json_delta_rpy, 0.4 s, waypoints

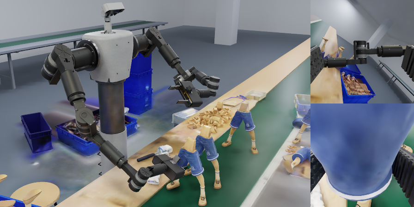R 627 -216 155, 9 96 -27, 93 -18 -32, 63. L 543 -137 478, -26 -95 19, -72 32 62, 80. Camera 1326 -1485 1000, -52 78 -34, 83 56 0

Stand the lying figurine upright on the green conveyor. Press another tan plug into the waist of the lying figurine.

{"right": {"position": {"x": 0.8, "y": 0.8, "z": 0.1}, "rotation": {"roll": -0.1, "pitch": 0.7, "yaw": -0.4}, "grip": 0.28}, "left": {"position": {"x": -0.7, "y": -1.3, "z": -1.8}, "rotation": {"roll": 0.1, "pitch": 0.3, "yaw": -0.5}}}
